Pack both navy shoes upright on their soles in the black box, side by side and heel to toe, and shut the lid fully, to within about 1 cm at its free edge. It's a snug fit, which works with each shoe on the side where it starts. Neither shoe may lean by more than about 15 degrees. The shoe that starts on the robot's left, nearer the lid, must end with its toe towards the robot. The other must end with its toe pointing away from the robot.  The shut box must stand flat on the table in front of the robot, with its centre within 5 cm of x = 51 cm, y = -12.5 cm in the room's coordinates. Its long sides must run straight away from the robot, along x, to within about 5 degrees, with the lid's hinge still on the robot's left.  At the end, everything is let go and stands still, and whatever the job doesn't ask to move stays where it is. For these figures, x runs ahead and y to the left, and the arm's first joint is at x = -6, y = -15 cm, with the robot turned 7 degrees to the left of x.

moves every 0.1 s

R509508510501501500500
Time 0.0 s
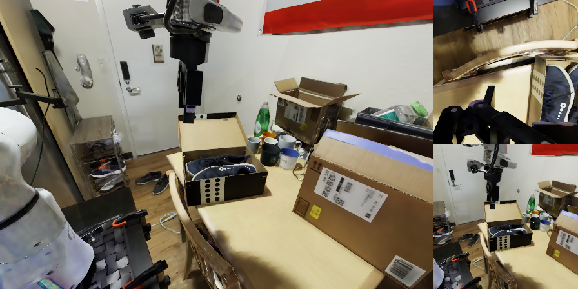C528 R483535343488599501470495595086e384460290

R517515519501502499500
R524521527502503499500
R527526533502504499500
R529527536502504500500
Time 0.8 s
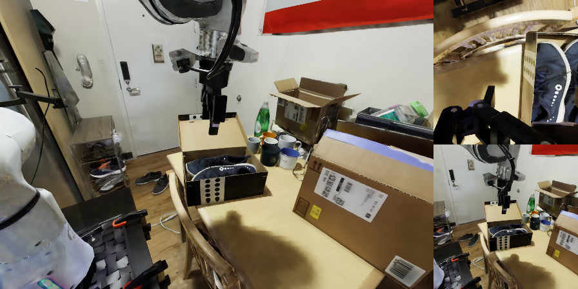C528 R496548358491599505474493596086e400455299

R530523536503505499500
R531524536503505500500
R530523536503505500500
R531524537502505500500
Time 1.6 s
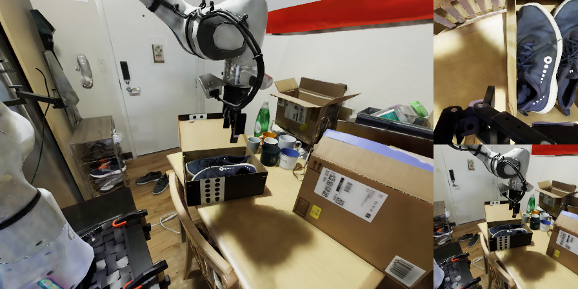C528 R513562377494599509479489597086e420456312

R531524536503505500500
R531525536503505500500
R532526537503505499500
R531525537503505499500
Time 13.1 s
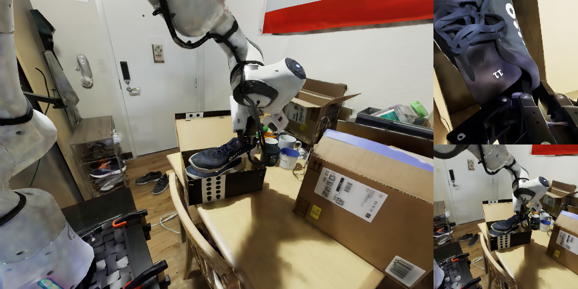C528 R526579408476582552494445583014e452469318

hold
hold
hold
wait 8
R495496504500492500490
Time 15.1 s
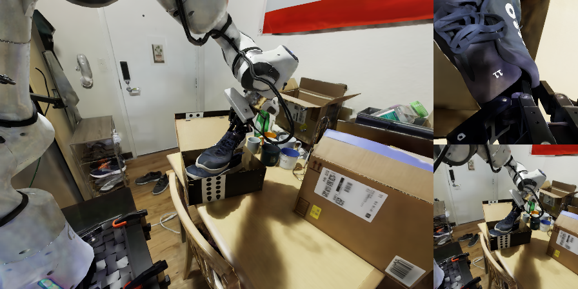C528 R515574415460586532450450571014e455473323

R479497505498471499490
R479497503498471499490
R479497501498471499490
R479497499499471499490
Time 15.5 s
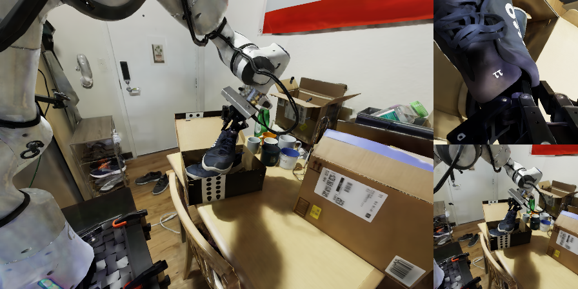C528 R509574417455587519431452554014e457475326

R479497498499470499490
R479497496499470499490
R479498495499470499490
R480498493499471499490
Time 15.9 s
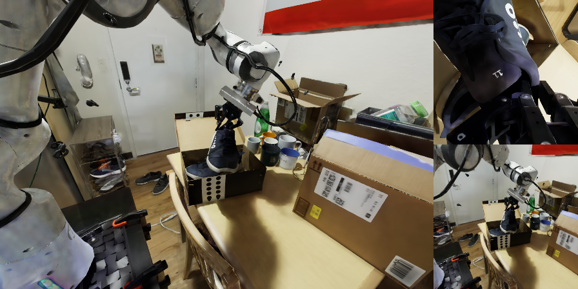C528 R503574417453588506417454531014e457476328

R481498492499471499490
R482498489500471499490
R483497488500470499490
R483497486500470500490
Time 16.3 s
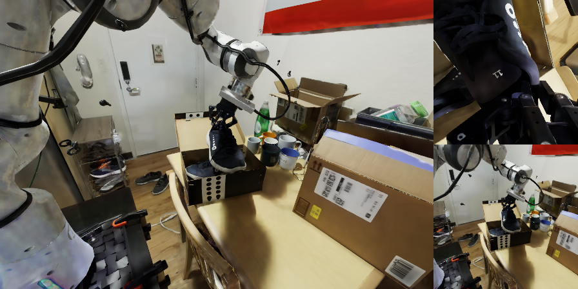C528 R497574415455589494411455505014e456476330

R484498485499470500490
R485498483499471500490
R486498482499471500490
R487498481499470500490
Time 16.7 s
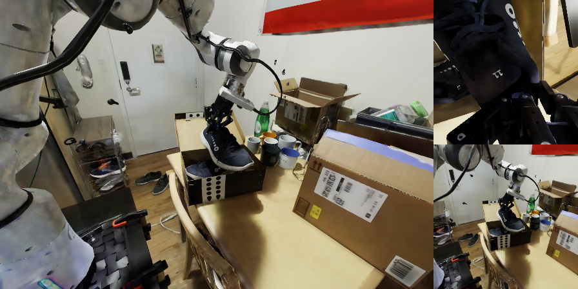C528 R494574413458589483413455479014e455476332

R487499479499470500490
R488500477498470500490
R489499475498470500490
R491498473497470500490
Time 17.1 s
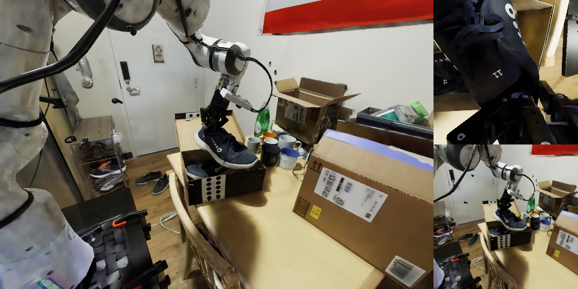C528 R491575410464589473423455454014e454475333

R492497472497470499490
R494497471497470499490
R495496471497470499490
R497496470497470499490
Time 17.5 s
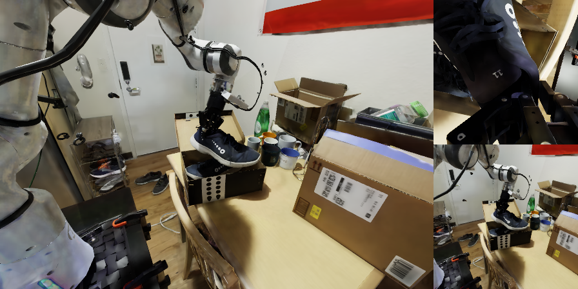C528 R490576406472589464440455434014e452474333

R499497470496470498490
R501498470496470498490
R502500471496470498490
R504501474497471497490
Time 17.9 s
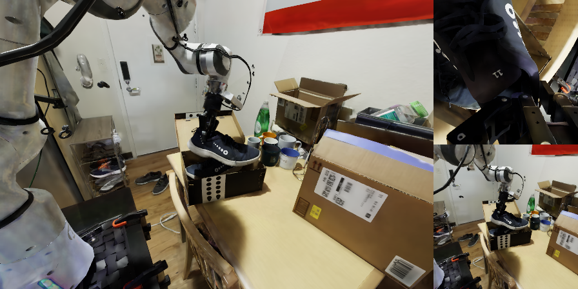C528 R490577400484588455461452421014e449472332

R505502477498474497490
R505502479498478496490
R504499483499485497490
R504498484499486497490
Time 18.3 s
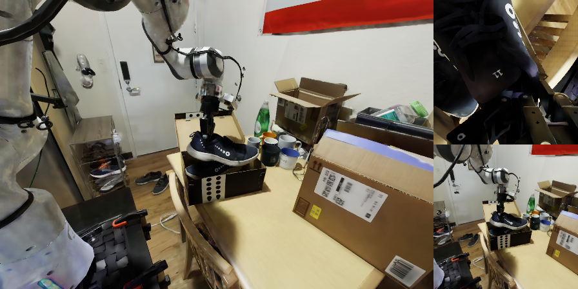C528 R491579397493587452477451416014e447470332

R505498484499486497490
R506499484499485497490
R506500483499484497490
R504498485499488497490
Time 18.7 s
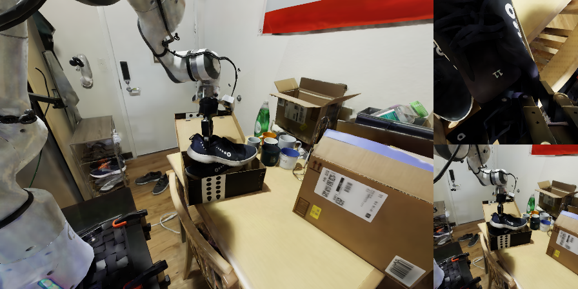C528 R493581395500587450488451414014e445469331

R503496487499492497490
R502494489500496497490
R503494491500497497490
R503494492500498497490
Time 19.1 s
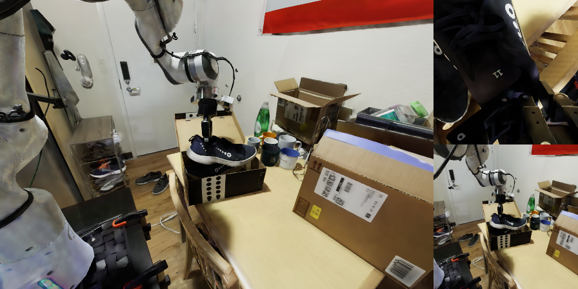C528 R493581394502587450491450414014e444468330

R503494492500498497490
R502495493500498498490
R501496494
R500497496
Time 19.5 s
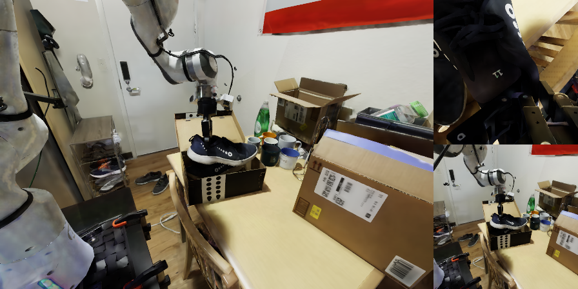C528 R493580392505587450491451413014e442467329

hold
hold
R500502502
R500502502
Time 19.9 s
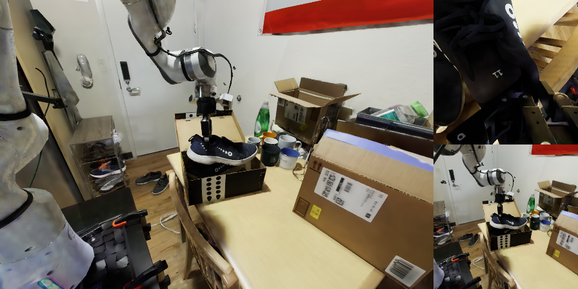C528 R493579392505586450491451413014e441466329

R501502502
R500502502
R500502502
R500502502
R500502502
R500502502
R500501502
R500501502
R500500502
R500499503
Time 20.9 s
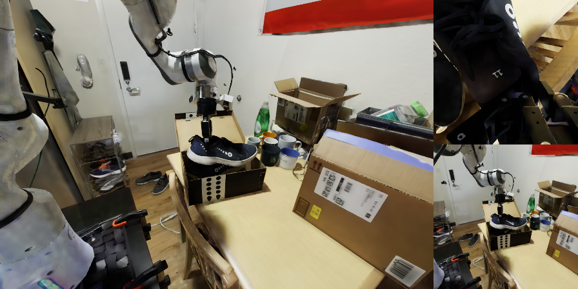C528 R493580392505587450492451413014e442466329

R500499503
R500499502
hold
hold
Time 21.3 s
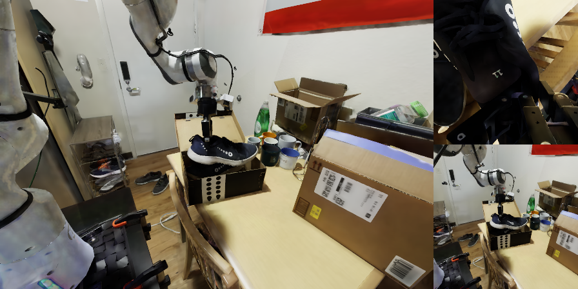C528 R493580392505587450492451413014e442467329

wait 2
R496510497500499500490
R494522494499498499490
R494536494
R496547493
R499541494
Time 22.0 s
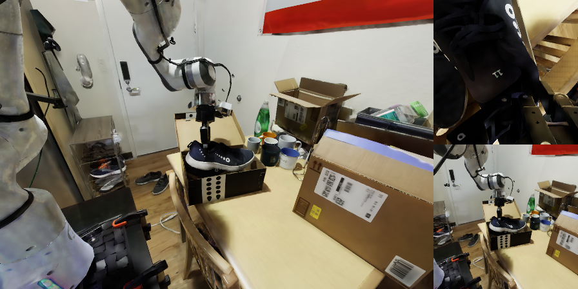C528 R492588392504587450494450413014e445469331

R501543494
R502543494
R502533495500500497490
R501533494500500497490
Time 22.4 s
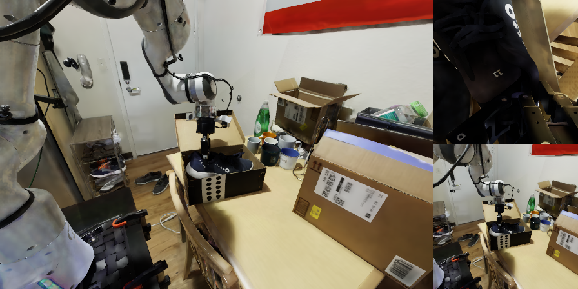C528 R492599391503586450495450414014e450473333

R502531493500500497490
R502526494500500496490
R501525494500500496490
R500523495500500496490
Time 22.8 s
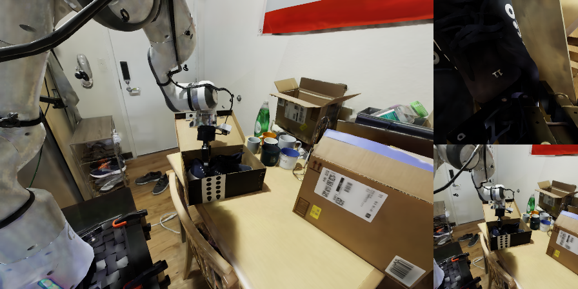C528 R492607390503586450495450414014e453476334

R500520496500500496490
R499516496500500497490
R499513496500500497490
R500512497501500496490
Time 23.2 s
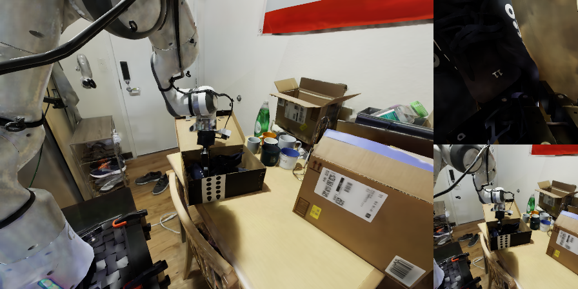C528 R492611389503586450495450414014e455478335

R500512498501500496490
R500512497500500496490
R499512497500500497490
R499510497500500497490
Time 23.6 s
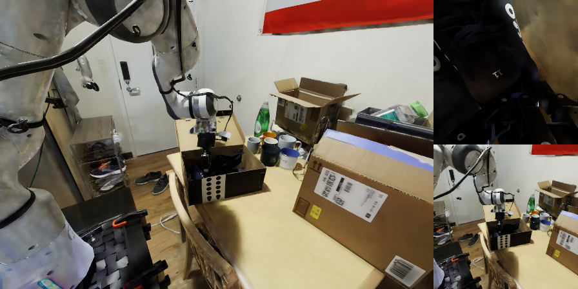C528 R493614389504586450494450414014e456479336

R499508498500500497490
R499506499501500497490
R499505499501500497490
R499505499501500497490
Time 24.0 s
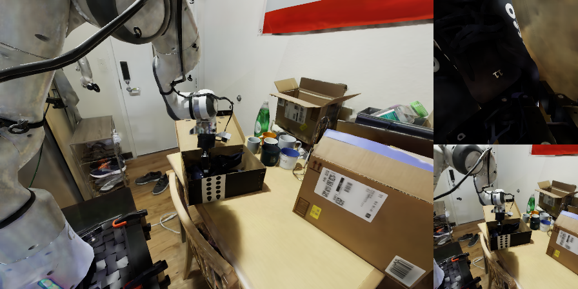C528 R493614389504586450494450414014e456479336

R499505499501500497490
R499505499
R498504499
R499503499
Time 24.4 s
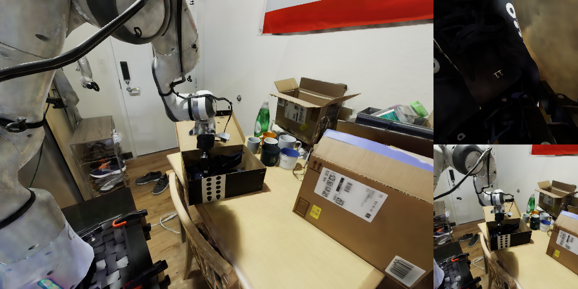C528 R493615389506586450493450414014e456479336

R499502499
hold
hold
hold
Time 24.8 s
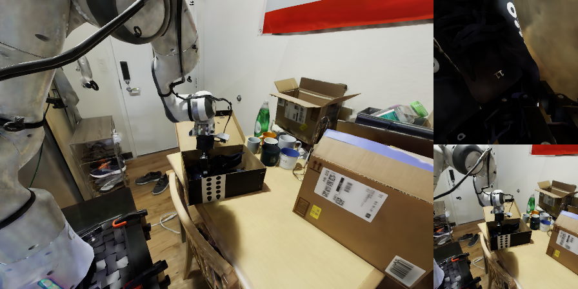C528 R492616389506586450493450413013e456479336

hold
R500499500500500500516
R500499500500500500516
R500497501500500500516
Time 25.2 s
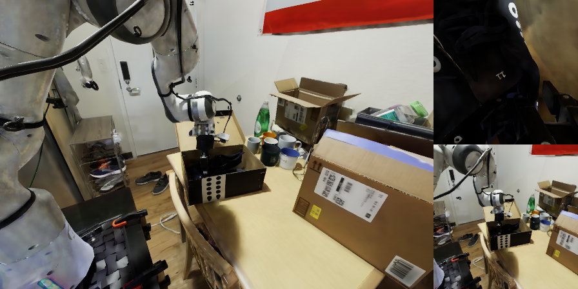C528 R492616389506587451493451413026e456479336

R500495500499500500507
R499483506
R498472512
R497456516502506500500
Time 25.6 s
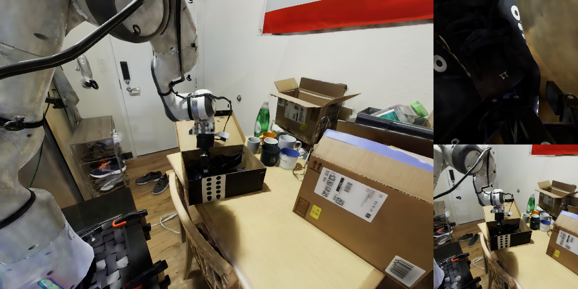C528 R493614392507588452492453412030e455478336

R495443517505511501500
R495436513507517501500
R496434508509520501500
R496437504510522501500
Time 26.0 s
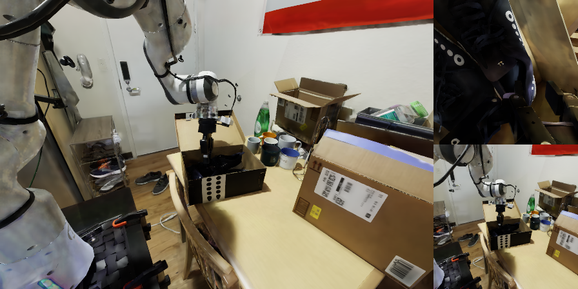C528 R493599398501592461478462410030e449472332

R496442503510524501500
R495447503510524500493
R495451504510524499493
R495455506511524497490
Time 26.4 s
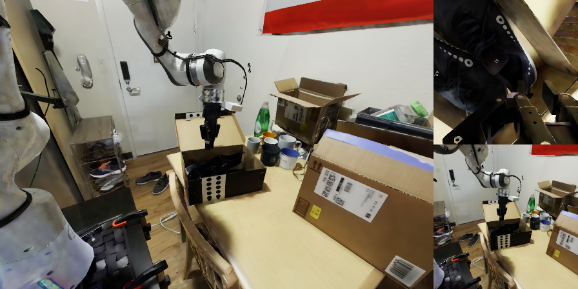C528 R495584400495596473457473414022e441465327

R496458507511524496500
R496460507511524496491
R496462507510524496494
R497462507510524496490
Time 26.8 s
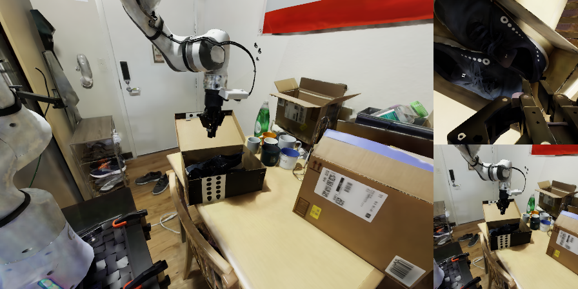C528 R497572404495599486436486425012e433461323

R497463507510524496494
R497464507510524495490
R498464506511524495494
R496474502507517497495
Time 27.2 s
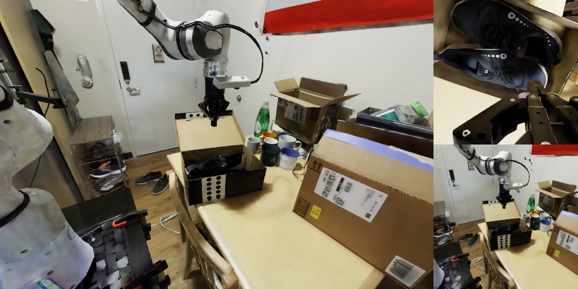C528 R499562408500600498419499441000e425459321

R494484499504510499500
R492493497501505501500
R491499498501503502500
R492500498500502503500
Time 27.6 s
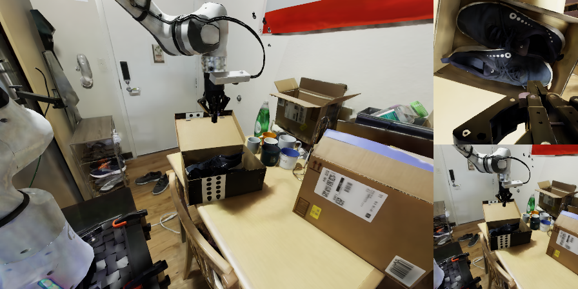C528 R499559407502600500416501446000e422458320

R492500498
R494498499
R495498499
R495498498
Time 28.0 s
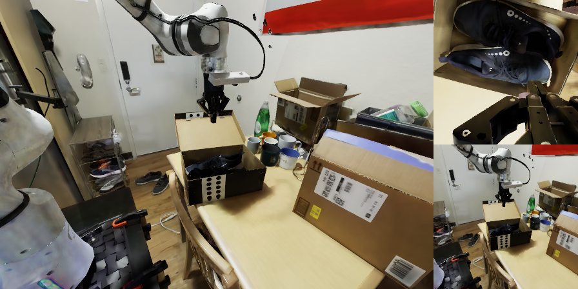C528 R498559407500600501415501447000e421458320

R496498498
R497499498
hold
hold
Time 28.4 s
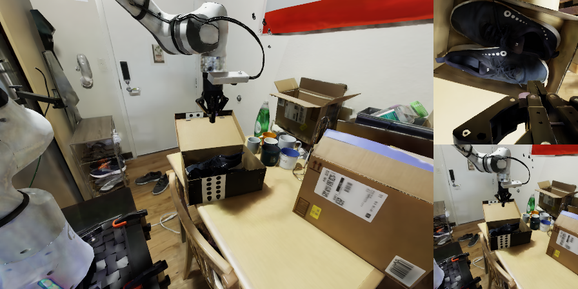C528 R497559407500600500415500447000e421457320

hold
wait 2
R493500514500499496500
R484500526499499492500
R479500535498499489500
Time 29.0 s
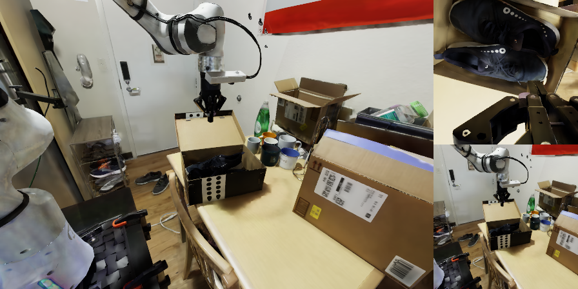C528 R494559410501600499416501446000e420457321

R477500542497499486500
R477500544498499485500
R480501545498500485500
R481503547499500486500
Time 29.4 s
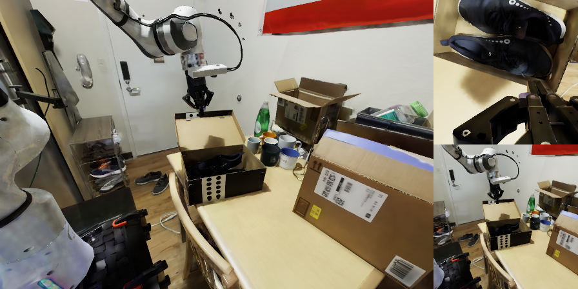C528 R485558419516599494417510444000e418458323

R482503550499500487500
R483504551500500488500
R482504552500500488500
R481503552499501488500
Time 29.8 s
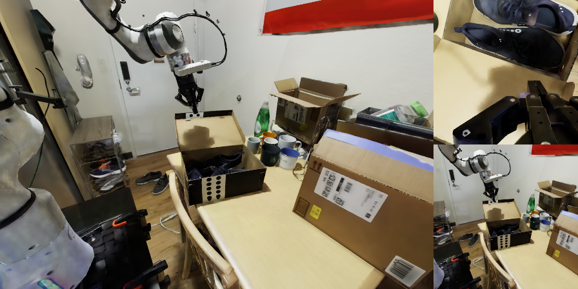C528 R478558431529595493420520443000e421459327

R481503551498501489500
R480503552498501489500
R480504553498501489500
R481505552498501489500
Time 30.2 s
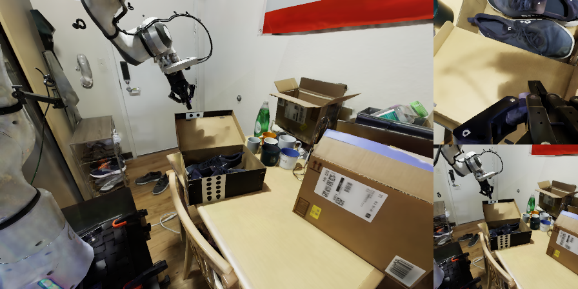C528 R470557442541591490424528441000e426463334

R480506553498501489500
R481507553498501488500
R482508553498501488500
R481511553498501488500
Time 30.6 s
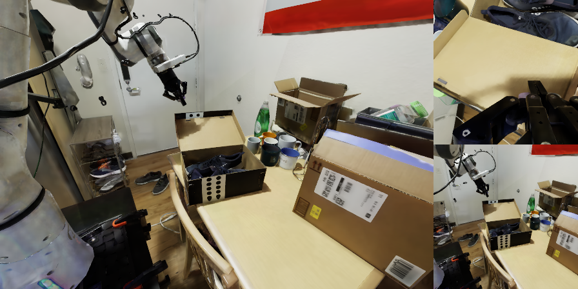C528 R462556454552585488428535439000e428469345

R481513554498502488500
R481514553498502488500
R482522551499502489500
R482531550499502490500
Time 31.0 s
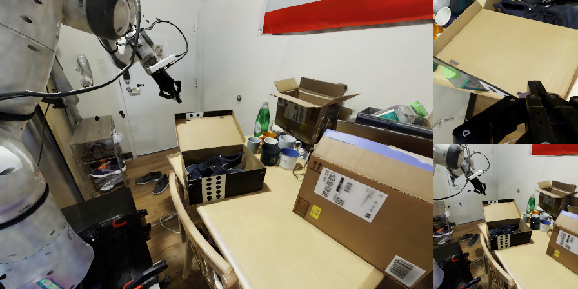C528 R455557465560579487433541438000e427478358

R485536546499502492500
R488544541499502494500
R490550537500502495500
R493552533500502496500
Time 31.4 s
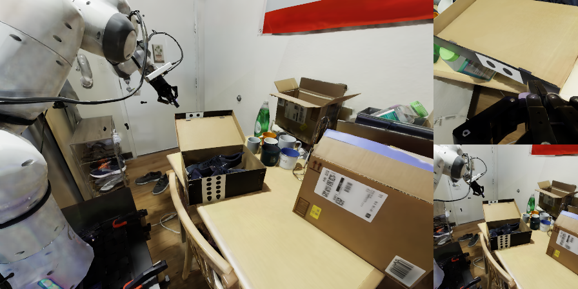C528 R450566475563576486435543437000e424488368

R497555528501502496500
R501556525501502496500
R503553522501502496500
R512552516501501497500
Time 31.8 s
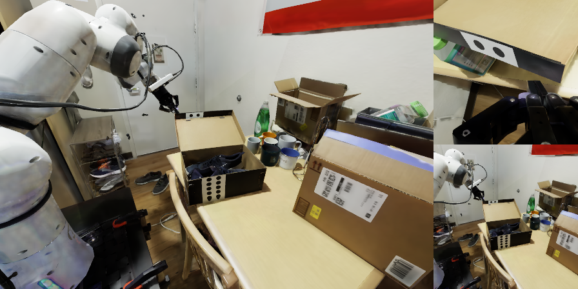C528 R450578479563576484434542438000e423497374

R520551512502501497500
R521544509503500497500
R524531501504500497500
R524520493505499498500
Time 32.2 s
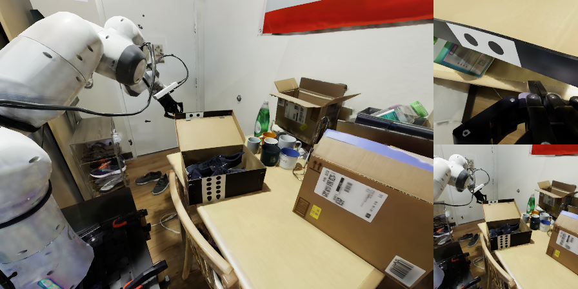C528 R456587479563576483433542439000e425500376

R520503484507499498500
R516489477508498498500
R512471468510498499500
R509459460512499501500
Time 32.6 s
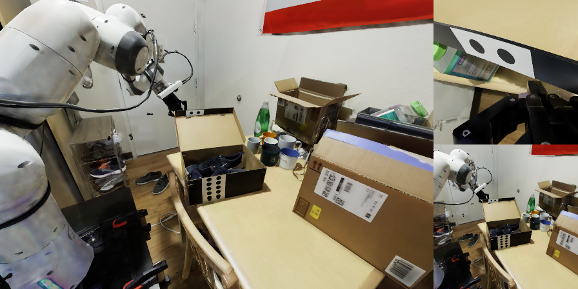C528 R461582476561578489432546443000e430492369

R509455451513500504500
R511454444514500506500
R514459437513501508500
R515465432513501509500
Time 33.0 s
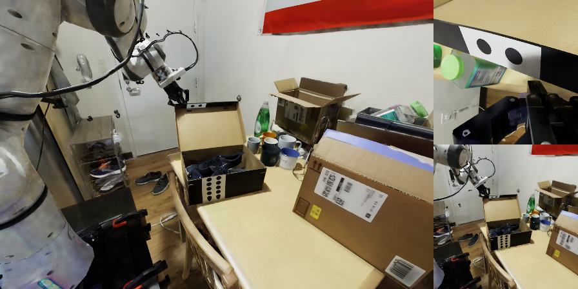C528 R465566466554584500427547450000e431474351

R515474432511501508500
R515481435509500508500
R513487442508499506500
R512491445507499506500
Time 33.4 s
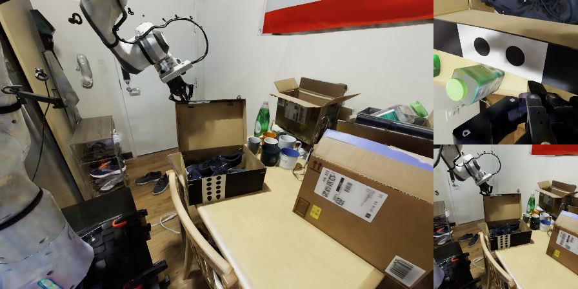C528 R470558450545589507421543456000e423462333

R513492447506498506500
R513493450505498505500
R516495450504498505500
R517496451503498504500
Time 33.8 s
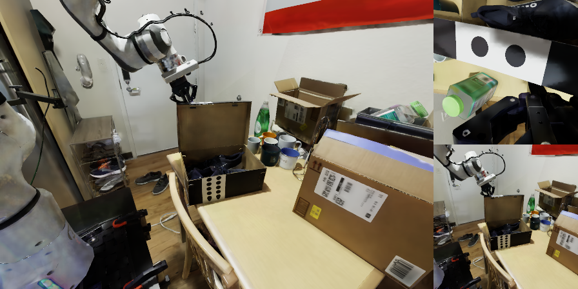C528 R475557436537592510418538458000e413457323

R516498454502498504500
R517502455501498504500
R517505456500498504500
R516508459500498504500
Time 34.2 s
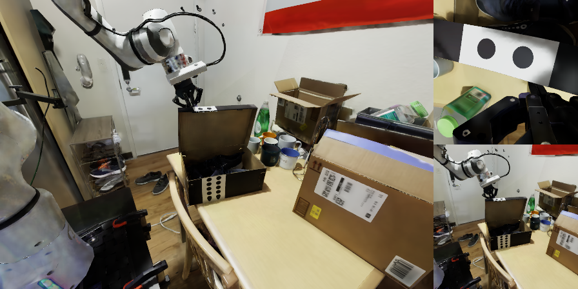C528 R479557424532594509415533458000e407456317

R517512460500498505500
R516516461500498505500
R516518464501497505500
R516523466501497505500
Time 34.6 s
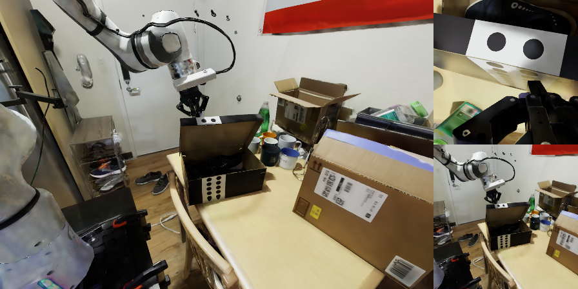C528 R485562410525597507413526457000e405455314

R515527467500497505500
R514528469500498505500
R514532473501498503500
R514535476501498502500
